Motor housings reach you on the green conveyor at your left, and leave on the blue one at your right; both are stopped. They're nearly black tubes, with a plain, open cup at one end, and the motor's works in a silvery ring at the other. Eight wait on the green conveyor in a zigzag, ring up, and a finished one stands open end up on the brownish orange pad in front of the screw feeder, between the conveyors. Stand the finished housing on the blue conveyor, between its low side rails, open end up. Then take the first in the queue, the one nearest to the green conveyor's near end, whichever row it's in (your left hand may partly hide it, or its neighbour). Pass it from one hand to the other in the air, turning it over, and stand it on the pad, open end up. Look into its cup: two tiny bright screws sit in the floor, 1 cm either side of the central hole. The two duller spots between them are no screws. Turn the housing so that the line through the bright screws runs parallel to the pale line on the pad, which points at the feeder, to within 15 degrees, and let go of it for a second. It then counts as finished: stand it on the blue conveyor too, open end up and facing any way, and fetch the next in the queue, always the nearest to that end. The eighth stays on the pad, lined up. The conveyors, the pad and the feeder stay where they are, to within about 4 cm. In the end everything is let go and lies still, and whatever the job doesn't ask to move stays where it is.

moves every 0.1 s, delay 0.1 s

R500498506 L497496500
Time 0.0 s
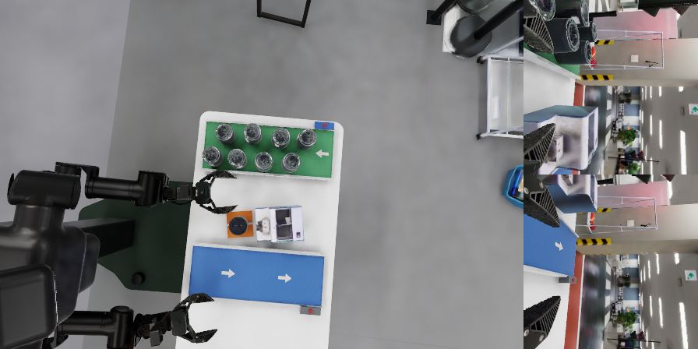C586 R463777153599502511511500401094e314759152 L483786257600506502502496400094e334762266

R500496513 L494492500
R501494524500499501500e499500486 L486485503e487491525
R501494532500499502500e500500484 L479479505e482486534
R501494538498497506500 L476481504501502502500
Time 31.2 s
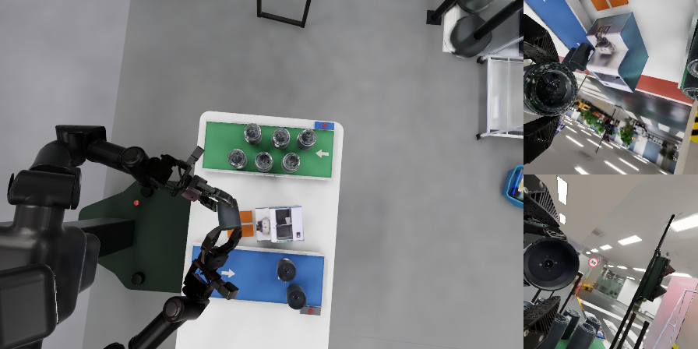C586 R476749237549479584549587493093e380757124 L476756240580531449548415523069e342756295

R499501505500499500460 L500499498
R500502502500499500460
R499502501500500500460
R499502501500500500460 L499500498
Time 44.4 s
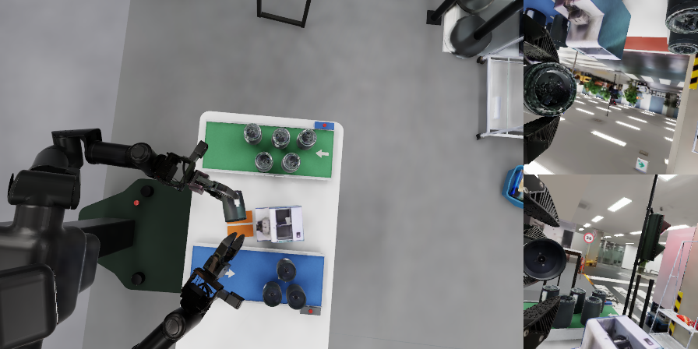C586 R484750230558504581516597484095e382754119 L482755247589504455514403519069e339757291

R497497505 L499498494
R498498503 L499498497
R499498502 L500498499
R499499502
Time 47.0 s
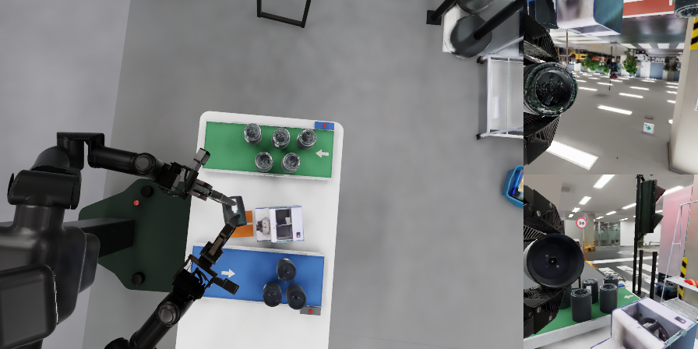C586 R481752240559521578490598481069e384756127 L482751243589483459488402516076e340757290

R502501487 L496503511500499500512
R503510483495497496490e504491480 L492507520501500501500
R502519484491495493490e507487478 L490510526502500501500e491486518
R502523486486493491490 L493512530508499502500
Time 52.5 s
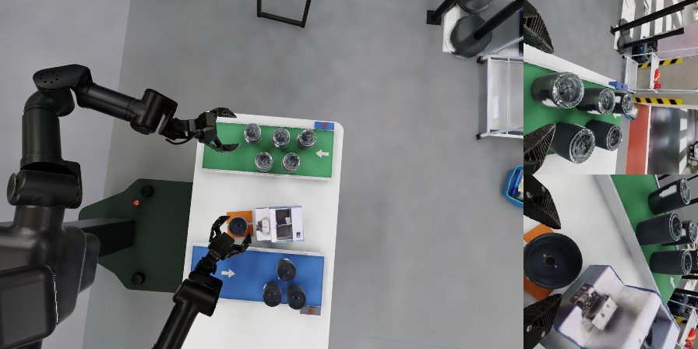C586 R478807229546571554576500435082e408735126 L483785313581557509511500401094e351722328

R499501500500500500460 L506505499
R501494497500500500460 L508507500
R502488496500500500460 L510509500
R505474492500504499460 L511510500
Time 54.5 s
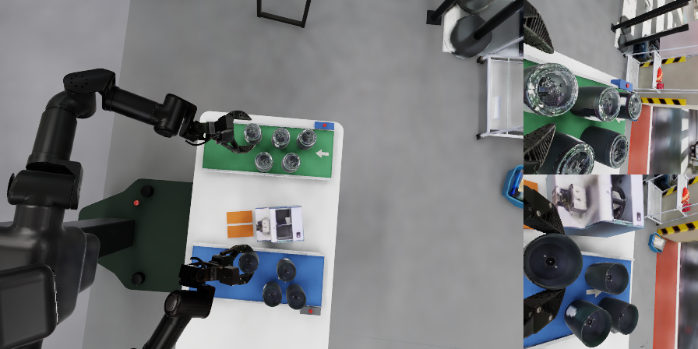C586 R491790192571570495494500400069e399745125 L496798313581558509511500401094e366726327

R518512481501515501490
R520517484501511501490
R519517488500507500490
R515514494
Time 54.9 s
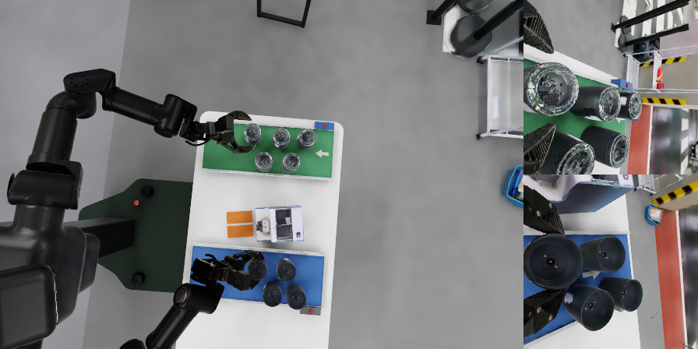C586 R498795185568571482474500403069e400746131 L496798313581558509511500401094e366727327

R510510498 L501500500500500499460
R507506498 L501501501500500499460
R503503500500500500526e505494498 L500502500500500500460
R502501500500500500526e505494496 L500500500500500500460
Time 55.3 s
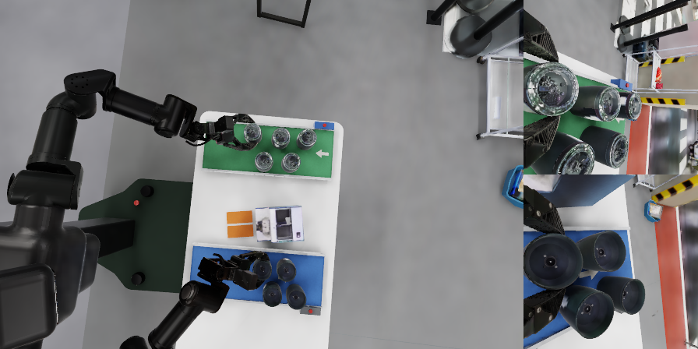C586 R502799184568571481473500404069e401746133 L496798313582557509511500401071e366727327

R499497498499500499524 L499493500500500500460
R496494498500500500512 L497487500500500500460
R492489501 L496473499500500500460
R490485503 L494465497
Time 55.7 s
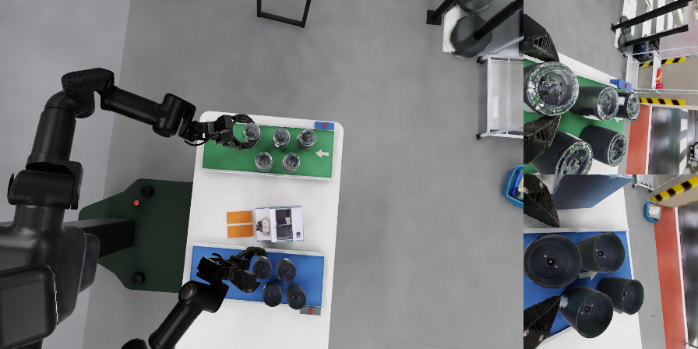C586 R501797185568571481473500404095e402744132 L495796313581558509511499401069e365725327

R491486504 L496466497
R491484508505498499500 L494468491493500498490
R490481511509497499500 L493466485485499498490
R491481511512496499500e495498481 L494468484482498498490
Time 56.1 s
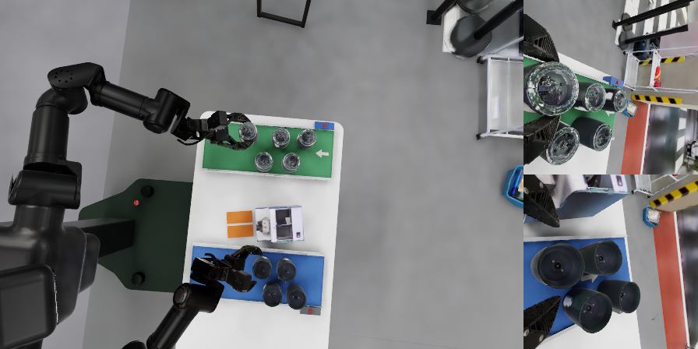C586 R497791188569571486475505403094e401745129 L492783310581558504512491401069e360722329

R493483511513496499500e494498480 L497473485482498498490
R495485508513496498500 L497479484481498498490
R495486511514496498500 L497480483482498497490e489514492
R494488510513496499500 L498481480482498497490e491515491
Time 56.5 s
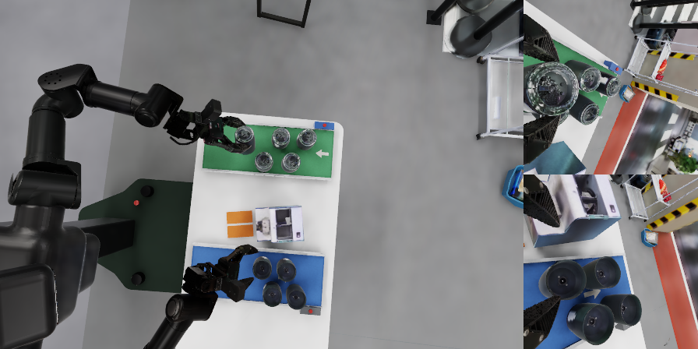C586 R495784194571570504482524405094e398745123 L490774303582556491514464408069e355725327

R494487511513496499500 L499481478481498498490
R495486510513496498500 L499482478481499498490
R495487511513496499500 L499483479481498497490
R495488511514496499500 L499485478481498498490
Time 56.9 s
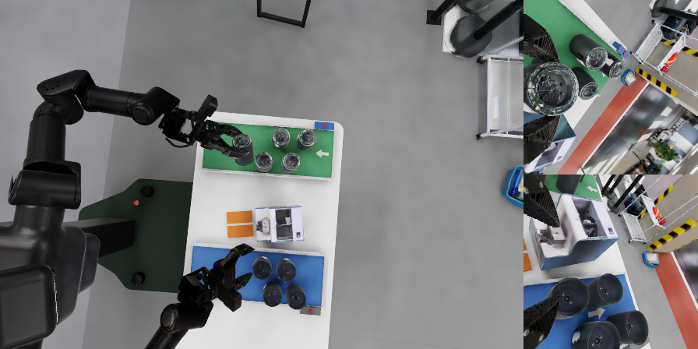C586 R493778199572566522489542410094e394746118 L488768294583551478516440422069e351730324

R496487511514496499500 L499487476481498498490
R496489510513496499500 L499488475481498498490
R497487511513496498500 L499489474481498498490
R496488512513496499500 L499489474481499498490
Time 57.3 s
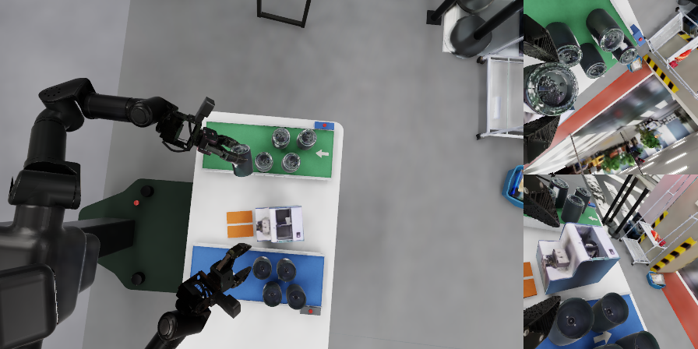C586 R492773205571558539496560420094e390747115 L487763284585542468517421442069e349736319

R496489512513496499500 L499489474481499498490
R497488512513496499500 L499491475481498498490e495521481
R496489511513496499500 L499491474480498498490e495521479
R497489511513496499500 L499491473480498498490
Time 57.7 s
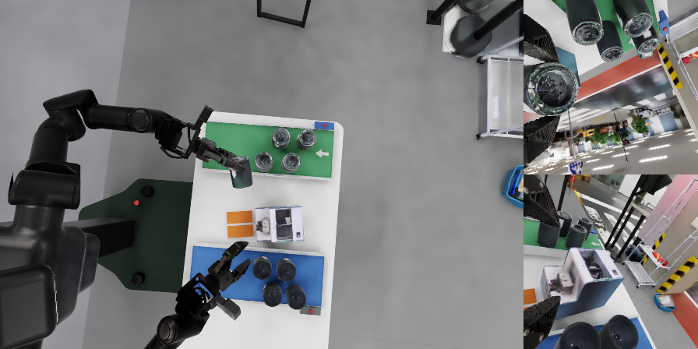C586 R490767212569547555503574433094e387749114 L487760274586531460517407466069e347743313

R498491511513496500500 L500491473481498498490
R498491511513496499500 L499492473481498498490
R497490513513496499500e493508506 L499492474481498498490
R496491514513496500500e494508508 L499493476483499498490
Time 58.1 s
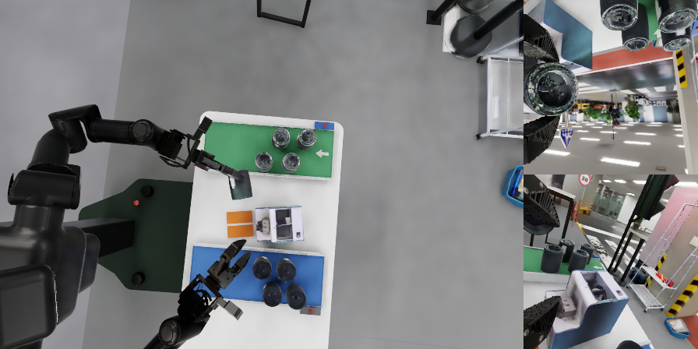C586 R489762218566533567509586449094e385750115 L486757264588517456516402493069e344750305

R497490514514496499500 L500493478485499498490
R498491514513495499500 L500494481489499499490
R497492514513495500500 L499495482491500499490
R498489514512496499500 L499494484493500499490
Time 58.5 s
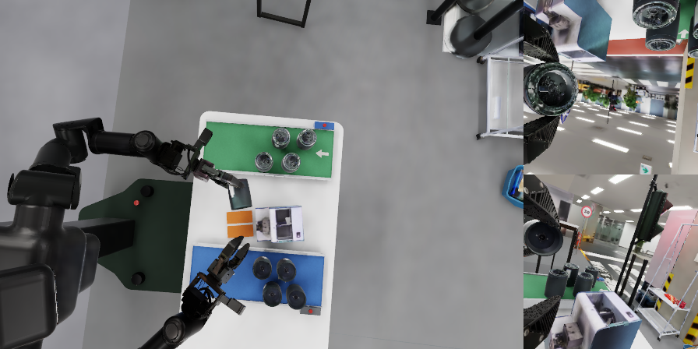C586 R488757224562517577514594468094e383752118 L486756256589508455515402512069e343755297

R498491513510497500500 L500496487495499499490
R498494510507498500500 L500496490497500499490
R499495508504498500500 L500496492
R498496508503499500500 L500496494
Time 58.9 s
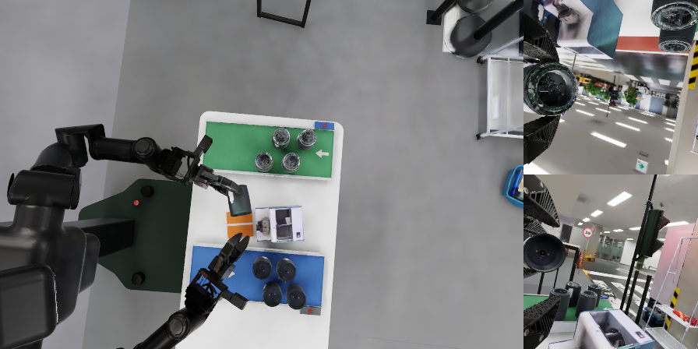C586 R487753229559506581516597480094e384754121 L485755251589505455515403518069e343757294

R498495508503499500500 L500496494499500500490
R498496507 L500497495
R499497505502499500500 L500496496
R499496505 L500497495
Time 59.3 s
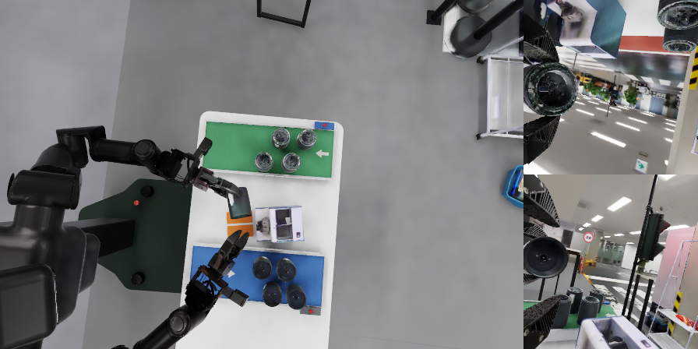C586 R487751231558503581517597484094e384754123 L485755250589505455515403519069e343757293

R499497506 L500497494
R499497505 L500497495
R499498503 L500497498
L500497499
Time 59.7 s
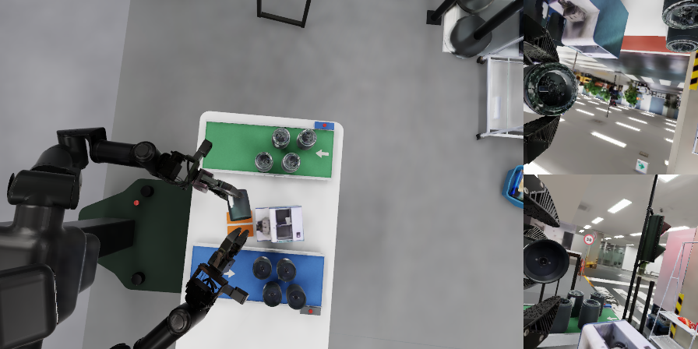C586 R487750233558503582517597485094e385754124 L485754248589505455515403519069e343757292

L500498499
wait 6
R499500503500500499500 L501499499
R498500506501499497500
R496501511502498493500 L501500497
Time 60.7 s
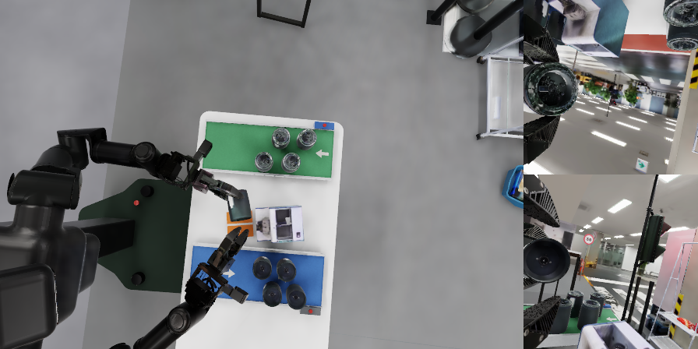C586 R487749234557502582518597485094e385754124 L485754248589505455515403519069e343758292

R497504514502498491500 L501500495
R497503515502498491500 L501499494
R497502513502499492500 L501499494
R498502510501500495460 L501499496
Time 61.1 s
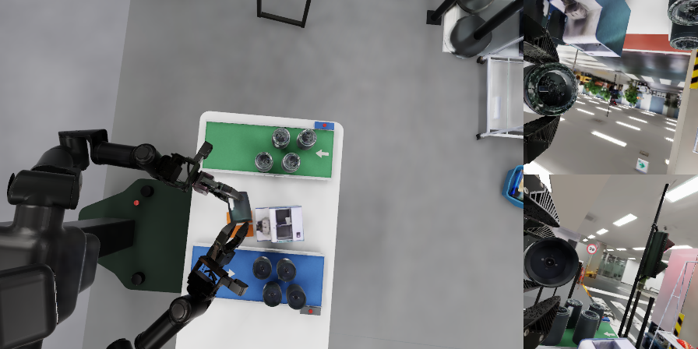C586 R485749240555492583531594489094e386755127 L486753246589505455515403519069e343758291

R498504509501500499460e505498501 L500499497
R499502505500500500460e505497498 Le500498505
R499503501499499500460 Le500498505
R499502500499499500460 L499502498
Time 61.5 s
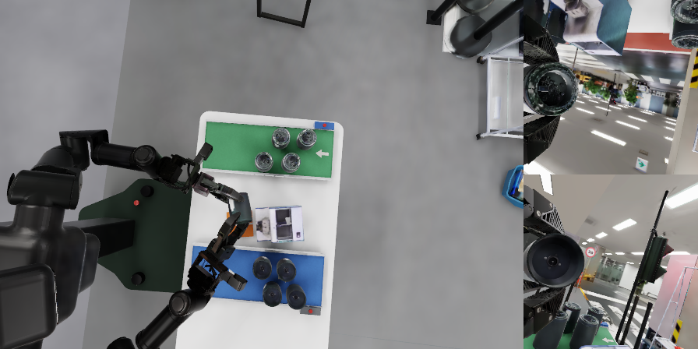C586 R485749242555489583534594490069e387755129 L486753245589504455514403519069e344758291

R499502500500499500460 L499502498
R499502500500499500460 L499502499500500500525
R499502500 L499502500499500500525
R500502493 L497502504499500500523
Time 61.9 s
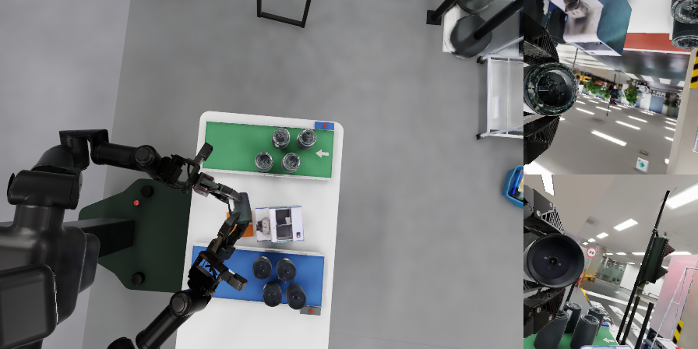C586 R484750243554490583534594490069e387755128 L486753245589504455514403519076e343758292

R503501485 L496503510500500500512
R502509482494501499490 L494505520502499500500
R499518482489500497490 L492507527504499500500
R497521486484500496490 L495509527509500501500
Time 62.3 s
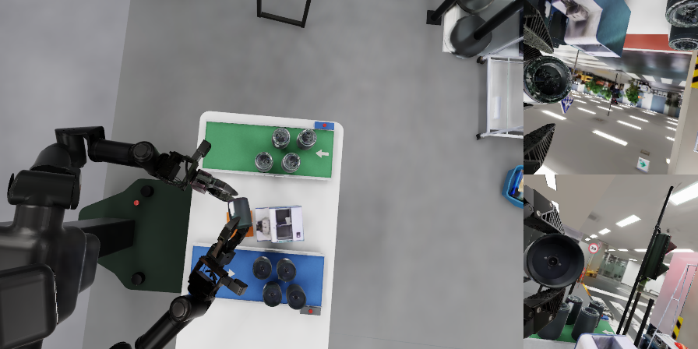C586 R484753238554494584534593485069e386754124 L483754249589504454514403519094e342756294

R497522489482500496490 L498510523514501501500
R495516494482499496490 L500508518516502500500
R496518494481499496490 L500509516516502500500
R496516495481499495490 L501509516517501500500
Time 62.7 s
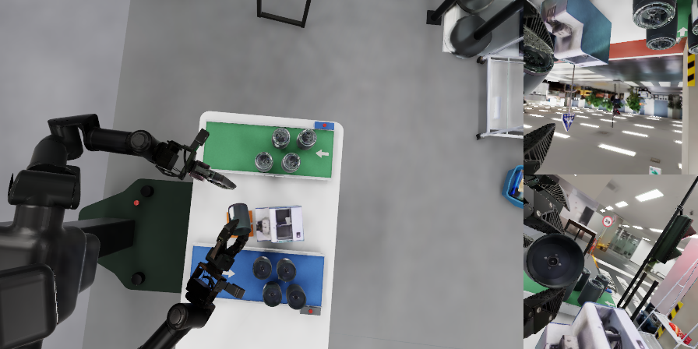C586 R483764233554515583538584460069e388750118 L482757256588513454514401500094e341751301

R496517495481499495490 L502509515517501501500
R496518496482499495490 L502507513516502500500
R496518497482499496490 L503506513517502500500
R496519497481499496490 L503508514517502500500
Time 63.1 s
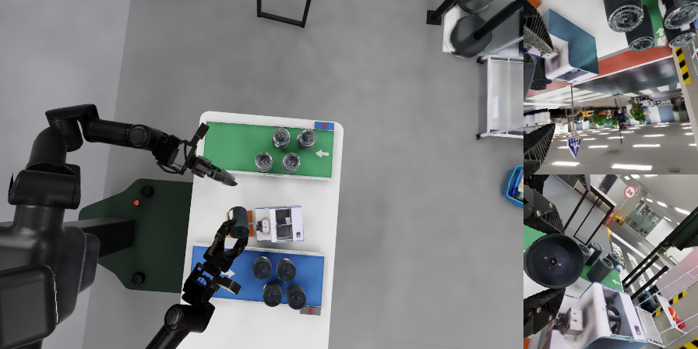C586 R481773231555534576542567439069e391747116 L483761261587524456514404476094e343747307

R497517497481499495490 L504507513516502500500
R497517499482499495490 L504508513516502500500
R497517501482499496490 L504508512517502500500
R497518501481499496490 L505509512517502500500
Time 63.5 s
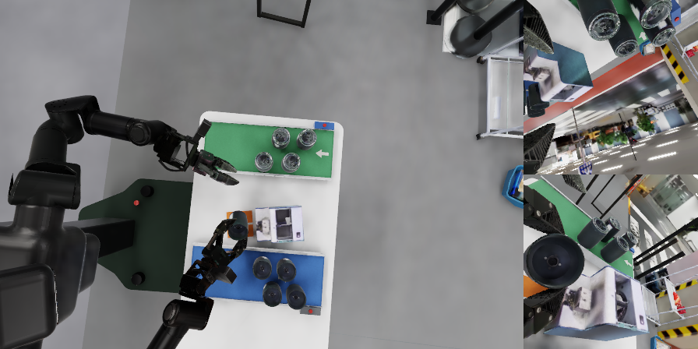C586 R480782229557552564545545423069e395744117 L484765266585534460513413453094e346743313

R498517501482499496490 L505508511516502500500
R499519501482499496490 L505508511516502500500
R499520500481499496490 L505508510516502500500
R499519501483499496490 L505508509516502500500
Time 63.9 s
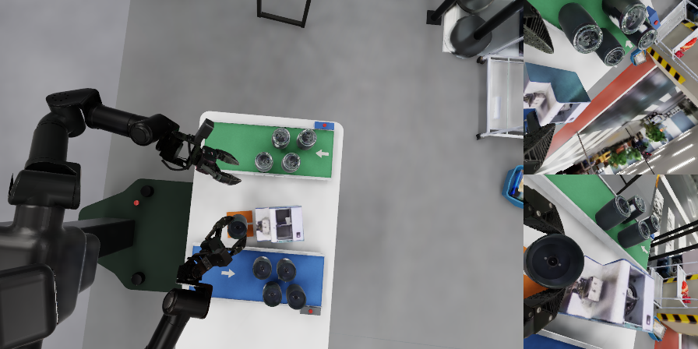C586 R479791228559565548547520414069e401742123 L486769270584543467511426433094e349739317

R500518502485499497490 L506508509516502500500
R500518501490499498490 L506507508516503500500
R500515502494499498490 L506507508516503500500
R500516500 L507508509516502500500
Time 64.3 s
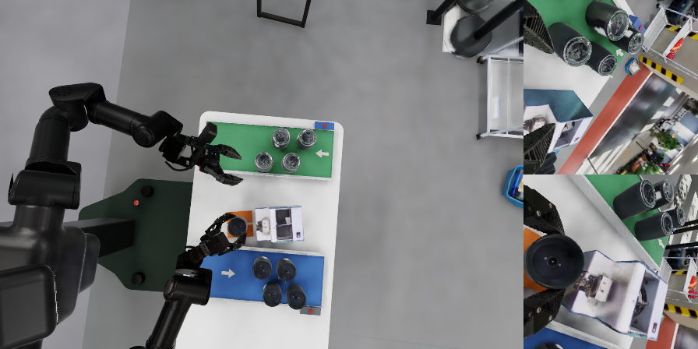C586 R479799227562570536549501413069e404741129 L488773274583550475509444418094e354736321

R500515502 L507509509516502500500
R500514501 L507508508516502500500
R499513502 L506508508516502501500
R499510502 L507508508516503501500
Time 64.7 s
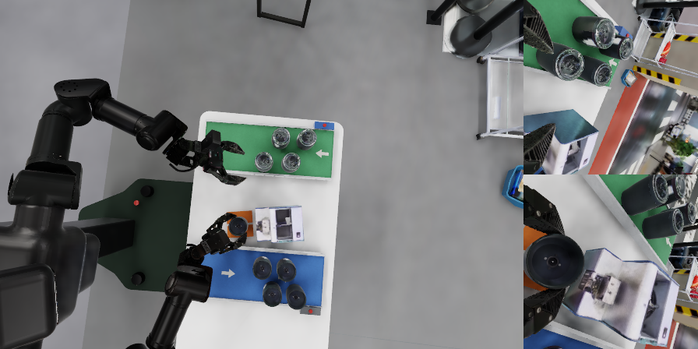C586 R479804227562571534549499413069e403742131 L490777278583554486507465407094e359732323

R499509502 L507508508516503500500
R500505502501500500526 L507508508515502500500
R500503501501500500526 L506509507514502500500
R500501501500500501524 L507507507511502500500
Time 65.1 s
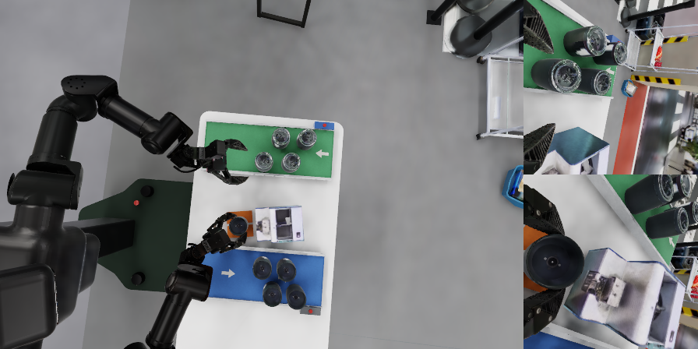C586 R479807228562570535549500413076e403743131 L492780281582557496504487401094e365729325

R500501500500500501512 L505507505507501500500
L505503505504500500500
L504503504503500500500
L505502505503501499500
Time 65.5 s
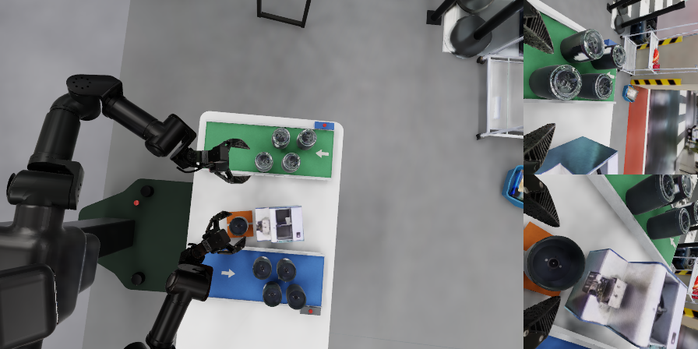C586 R479807228561571535549500413095e403743131 L494783283582557500502497400094e368728326

L504503504
L504502505
L505501505501500500500
L504500504
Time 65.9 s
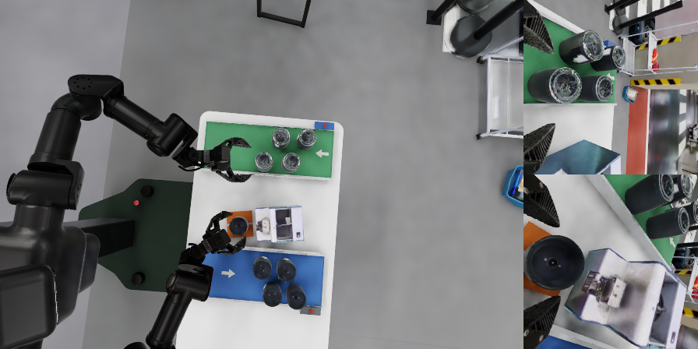C586 R479807228561571535549500413094e403743131 L495785284582557501501499400094e369728326

L502499502
hold
hold
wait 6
R500501500500500500460 L501500500
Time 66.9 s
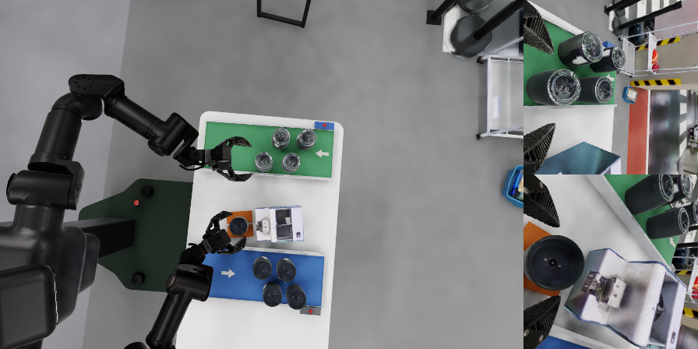C586 R479807228561571535549500413094e403743131 L495785285582557501501500400094e370728326

R500502500500500500460 L502501500
R500501500500500500460 L504504500
R499501500500500500460 L505506499
R498493500500500500460 L506509499
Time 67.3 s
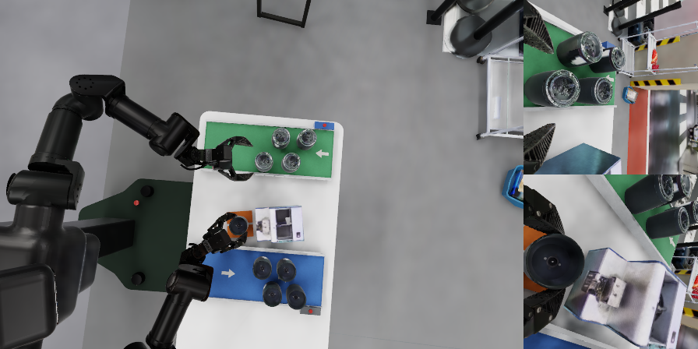C586 R479807228562571535549500413069e403743131 L496786286582557501501500400094e371728325

R499486500500500500460 L507510499
R502474493500501499460 L508510499
R504466485500503499490 L508509499
R504470486 L506508498
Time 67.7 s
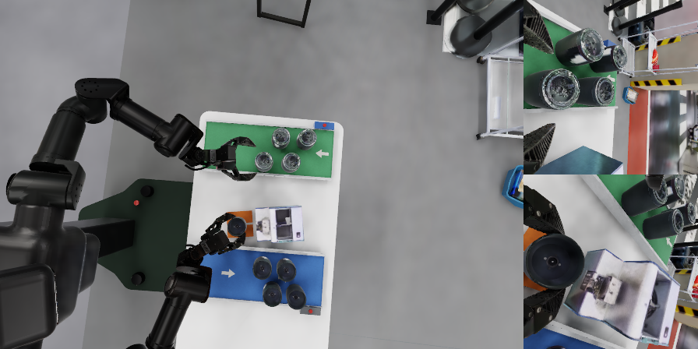C586 R478801226561571534548501412069e403742129 L499789286582557501502500400094e372731324

R504476480500504499490 L506509498
R503480471499507499490 L508511498
R504484465500508499490 L508511499
R503488465500507500490 L508510499
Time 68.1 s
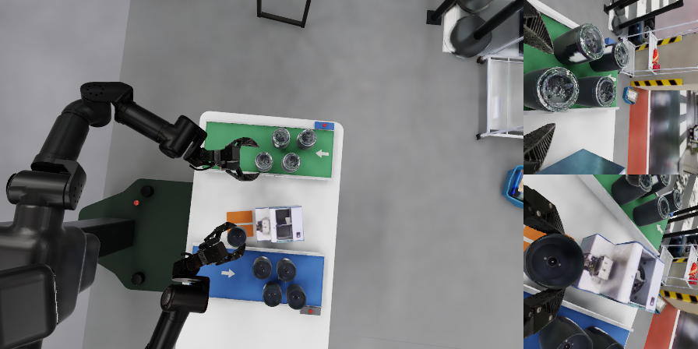C586 R479792217564571529541500409069e402740123 L502793286582557501502500400094e374734322

R503492462500508500490 L507509498
R504493463500508499490 L506508498
R502497462500508499490 L505507498
R502498462500508500490 L505506498
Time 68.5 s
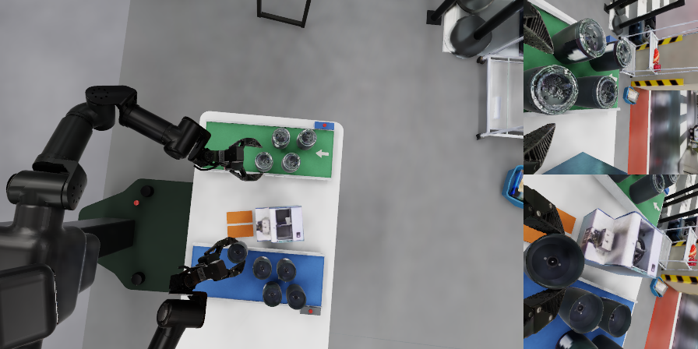C586 R480790203567571522531500405069e398739115 L505796286582557501502500400094e376736320

R503500462500508500490 L504505498
R504499462500508499490 L503504498
R504501462500508499490 L503504498
R504502462500509500490 L502503497
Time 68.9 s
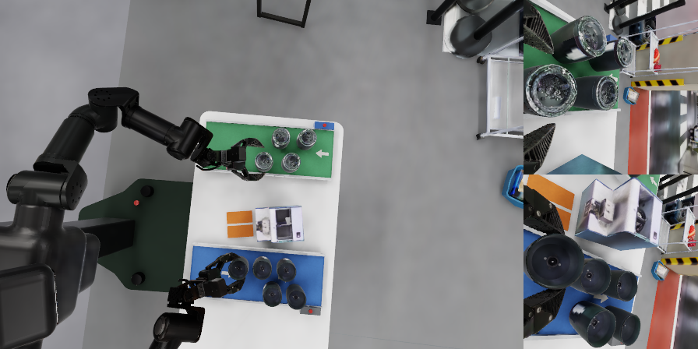C586 R480790188569571515521500402069e393739107 L506797286582557501502500400094e377737319

R506504462499508500490 L501502497
R507505463500508500490 L500501498
R511509466500506500490e487502491 L500501498
R513513467499504500490e489503494 L500501498
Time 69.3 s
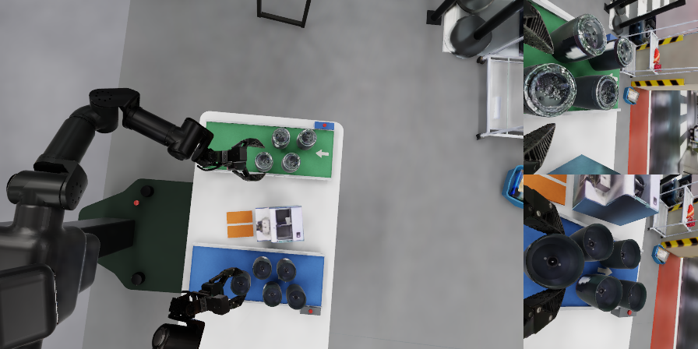C586 R483792174570571508510501401069e388738102 L507798286582557501502500400094e378738318

R513515477 L500501498
R512515486
R509511494 L500501499500500500460
R506507498 L501502500500500500460
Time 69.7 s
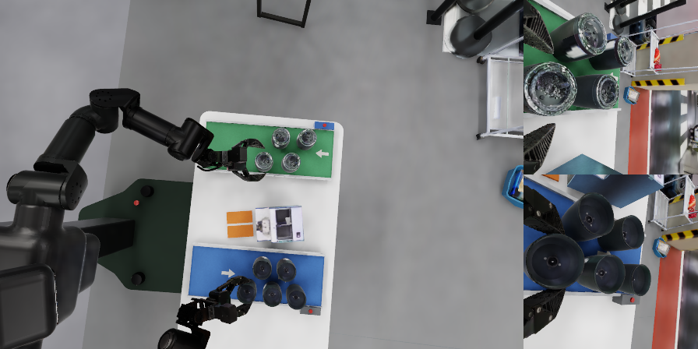C586 R487798166570571505508500400069e386739101 L507798286582557501502500400092e378738318

R504503500500500499526 L501501500500500500460
R502501500500500499526 L500500500500500500460
R500494500500500500524 L498493500500500500460
R498489500500500500513 L497487501500499500460
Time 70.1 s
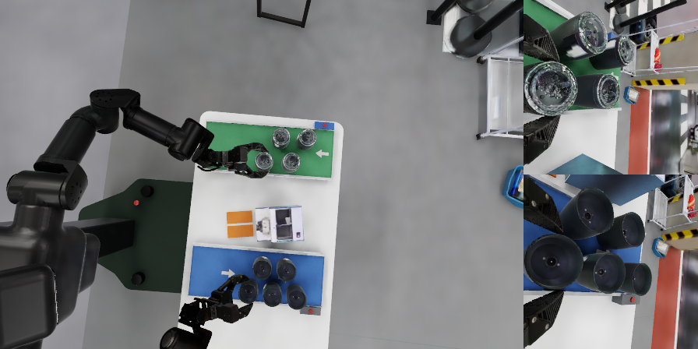C586 R488799166570571505507500400086e386739102 L507798285582557501501499400069e378738318

R498474504502500499500 L495470501500499499460
R497464507503500500500 L492458500499500499490
R500461515509499500500 L493458498492500498490
R502464521515498499500 L494467497485498498490
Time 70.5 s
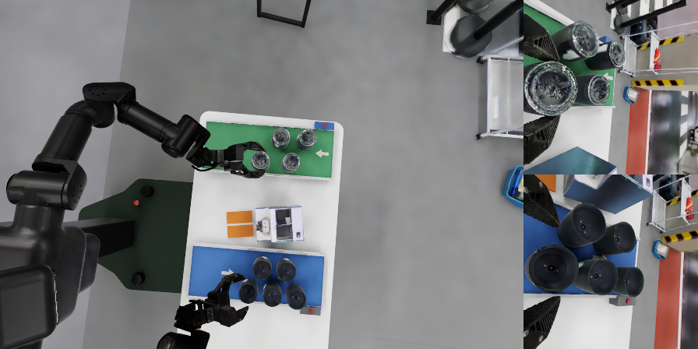C586 R487789169570571509508505400095e387738100 L504787284582558499502495400069e376733322

R501472522517498500500 L494476497482497499490
R500477523517498501500 L496479497482497499490
R501479524518498501500 L496481496481497499490e484510495
R501480525518498501500 L496482495481497498490e484512493
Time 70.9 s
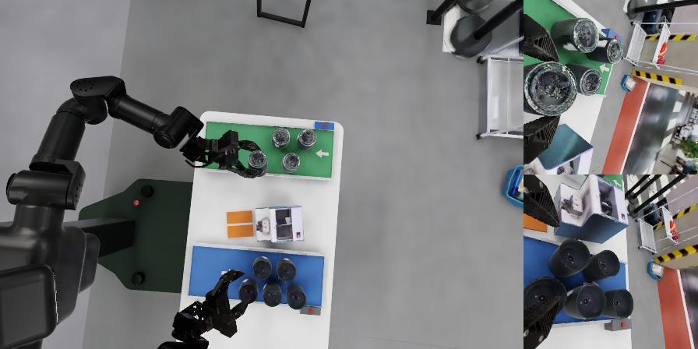C586 R487778180569567529511530405095e386737099 L501778282582556487505470405069e370732324

R500482525517498501500 L496482494482497498490
R501483527518498501500 L496483494482497499490
R501485527518498501500e496514511 L496483492481497499490
R501486527518498502500e496515513 L496484492481497499490
